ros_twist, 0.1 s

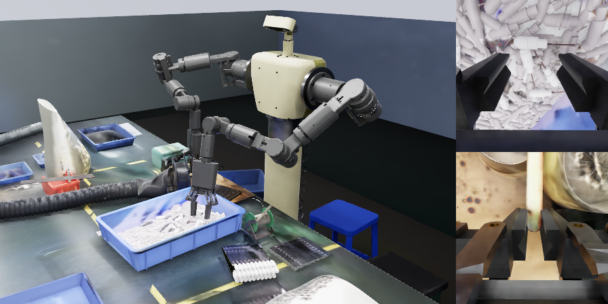R 265 -325 49, 3 -5 -100, -14 -99 5, 12. L 467 79 64, 22 15 -96, -51 86 1, 46. Camera 1243 1419 878, -52 -78 -34, -83 56 0

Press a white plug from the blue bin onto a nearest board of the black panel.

right_twist: {linear: {x: -0.012, y: -0.005, z: -0.012}, angular: {x: 0.00, y: 0.00, z: 0.00}}
right_gripper: {position: 0.007}
left_twist: {linear: {x: 0.000, y: 0.000, z: 0.000}, angular: {x: 0.00, y: 0.00, z: 0.00}}
left_gripper: {position: 0.046}
